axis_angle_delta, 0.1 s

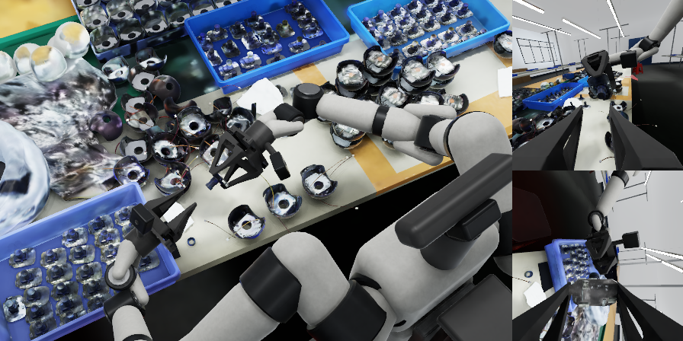R 412 88 228, -15 96 -24, 20 27 94, 56. L 411 173 220, 12 -98 16, -99 -14 -10, 35. Camera -141 409 1282, 42 -31 -85, -59 -80 0

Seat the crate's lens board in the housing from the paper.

right position: -0.2 -0.5 -0.6; rotation: -0.92 -0.36 0.17 6.6; gripper: 4.5
left position: 0.4 2.5 -0.3; rotation: 0.76 0.65 0.03 0.7; gripper: 3.6
